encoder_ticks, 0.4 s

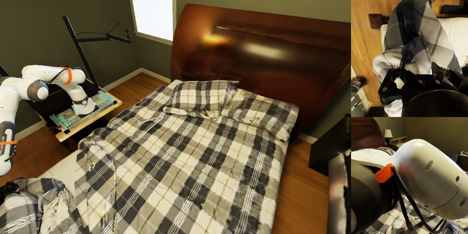R joints -51 57 -13 -72 13 128 -70, 376 -650 150, -1 0 -100, -5 100 0, 85. Camera 1244 -251 1053, -44 54 -72, 78 63 0
1467,2698,1904,1231,2197,3503,1253,85

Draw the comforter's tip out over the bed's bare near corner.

1468,2690,1904,1225,2197,3501,1249,85
